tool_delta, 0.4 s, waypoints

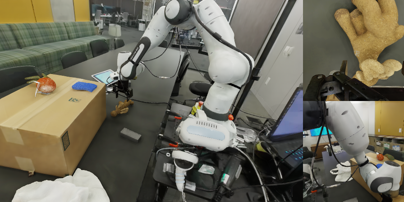R -133 582 933, 1 100 0, 93 -1 -36, 84. Camera 685, 7 52 85, 99 -14 0

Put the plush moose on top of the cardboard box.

R504504541500499497501
